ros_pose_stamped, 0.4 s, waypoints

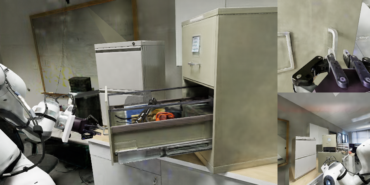R 435 104 219, 62 -66 -41, -29 30 -91, 29. Camera -198 -579 634, 80 55 -23, 55 -83 -6
pose: {position: {x: 0.4349, y: 0.1044, z: 0.2193}, orientation: {x: -0.312, y: 0.781, z: -0.504, w: 0.198}}
gripper: {position: 0.0286}

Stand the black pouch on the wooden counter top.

pose: {position: {x: 0.4276, y: 0.1044, z: 0.2190}, orientation: {x: -0.308, y: 0.785, z: -0.499, w: 0.197}}
gripper: {position: 0.0395}
